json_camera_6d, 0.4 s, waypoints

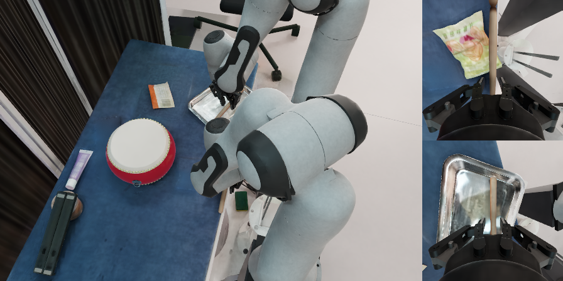R 66 -145 1370, 17 57 81, 81 39 -44, 38. L 46 162 1191, 8 62 78, 97 13 -21, 38. Camera 1139, 0 -50 -86
{"right": {"position": [0.066, -0.145, 1.370], "rotation": [0.563, -0.729, 0.391, 0.809, 0.387, -0.443], "gripper": 0.038}, "left": {"position": [0.046, 0.162, 1.191], "rotation": [0.232, -0.772, 0.592, 0.969, 0.131, -0.208], "gripper": 0.038}}

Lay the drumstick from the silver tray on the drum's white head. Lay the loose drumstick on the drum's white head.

{"right": {"position": [0.066, -0.142, 1.370], "rotation": [0.557, -0.728, 0.399, 0.813, 0.380, -0.441], "gripper": 0.038}, "left": {"position": [0.046, 0.165, 1.191], "rotation": [0.234, -0.770, 0.593, 0.969, 0.135, -0.207], "gripper": 0.038}}
